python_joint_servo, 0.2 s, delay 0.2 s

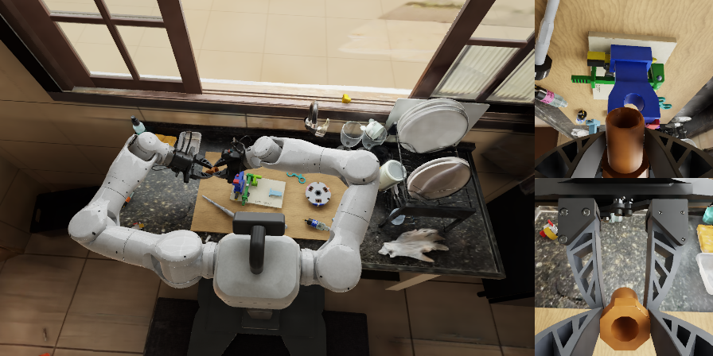R joints 12 -69 -23 -95 88 15 19, 384 190 188, 0 82 -57, 100 0 0, 32. L joints 28 -13 -25 -93 133 -6 76, 384 215 176, 1 -79 -61, 100 1 1, 37. Camera -178 -25 1209, 47 2 -88, 6 -100 1
right.servo_j([0.213, -1.209, -0.401, -1.658, 1.544, 0.253, 0.327])
right.gripper.move(0.032)
left.servo_j([0.489, -0.234, -0.430, -1.623, 2.326, -0.112, 1.324])
left.gripper.move(0.037)

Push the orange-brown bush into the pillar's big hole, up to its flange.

right.gripper.move(0.000)
left.servo_j([0.477, -0.223, -0.438, -1.604, 2.321, -0.107, 1.358])
left.gripper.move(0.038)
